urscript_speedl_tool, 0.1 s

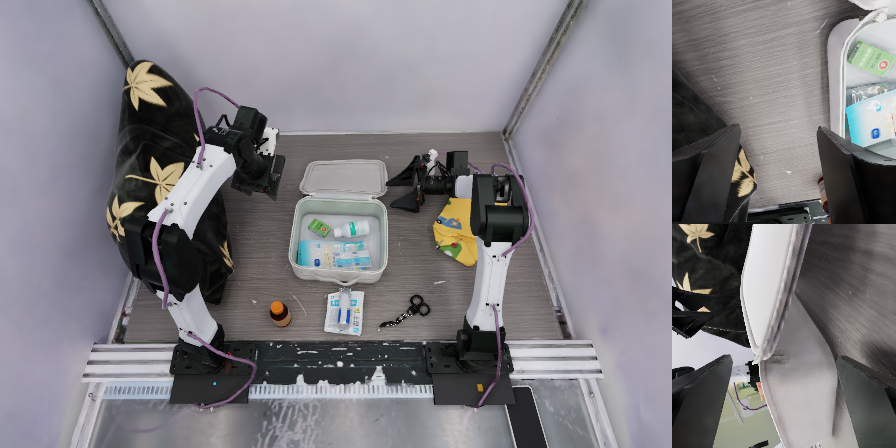R 147 881 630, -94 25 24, 22 97 -12, 88. L -205 760 552, 8 92 37, 97 0 -23, 64. Camera 947, -2 86 51, 100 2 0

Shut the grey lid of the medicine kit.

speedl(in_tool([0.000, -0.033, 0.108, 0.01, -0.02, -0.04]), a=5) # right
rq_move(4) # right
speedl(in_tool([0.000, 0.000, 0.000, 0.00, 0.00, 0.00]), a=5) # left
rq_move(71) # left
